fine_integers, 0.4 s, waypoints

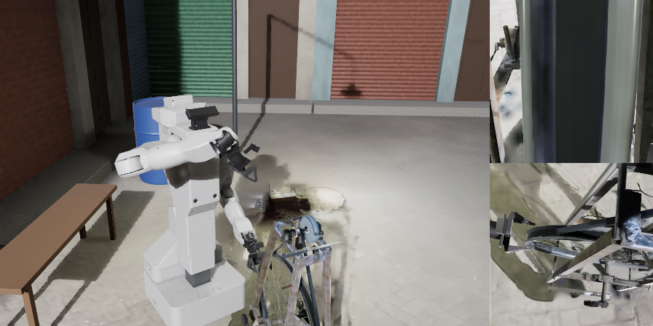R 636 -48 1163, 4 56 -83, 100 -7 0, 90. L 506 129 565, 94 -19 -27, -20 -98 0, 83. Base. Head 0 41. Camera 2045 -982 1840, -79 51 -34, 54 84 0
63621,-4772,116264,-19578,-18224,-5957,8954,50605,12938,56521,24003,-2452,18178,8290,0,0,0,0,7151

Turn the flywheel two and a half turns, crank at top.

63621,-4774,116271,-19584,-18217,-5959,9000,48620,13475,50050,22225,-2405,20108,8351,0,0,-6,0,7140
